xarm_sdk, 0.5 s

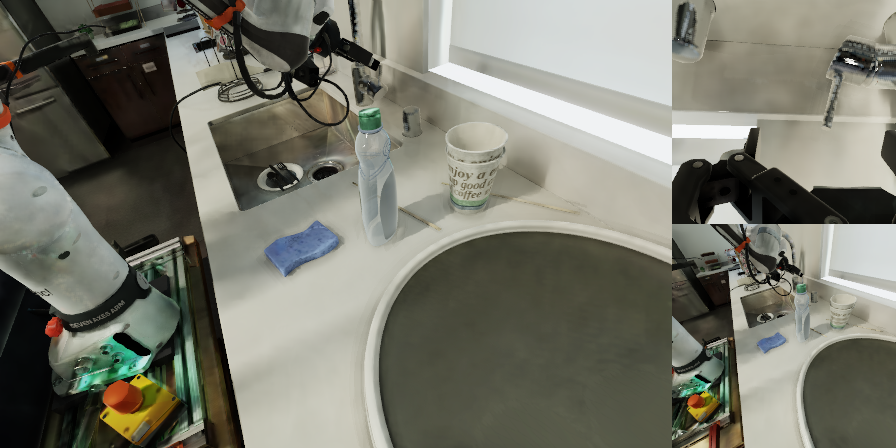R 654 260 153, 76 9 -64, -10 99 3, 87. Camera 283 -482 415, 20 71 -67, 89 -41 -18
arm.set_servo_cartesian([653.5, 260.4, 153.2, 177.7, 50.3, -176.0])
arm.set_gripper_position(848)

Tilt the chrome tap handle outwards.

arm.set_servo_cartesian([626.0, 255.5, 162.4, 180.2, 49.8, -175.1])
arm.set_gripper_position(849)
